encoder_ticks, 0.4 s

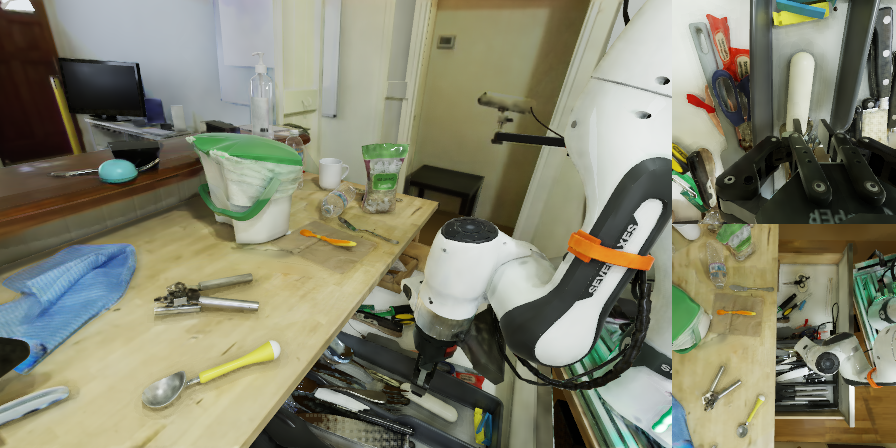R joints 39 15 -23 -155 6 170 24, 392 83 -123, 3 -6 -100, 23 97 -5, 26. Camera 470 524 410, 20 -87 -45, -97 -25 5
2492,2216,1788,281,2119,3977,2317,26

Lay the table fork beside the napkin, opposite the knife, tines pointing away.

2432,2253,1825,266,2031,4231,2227,26
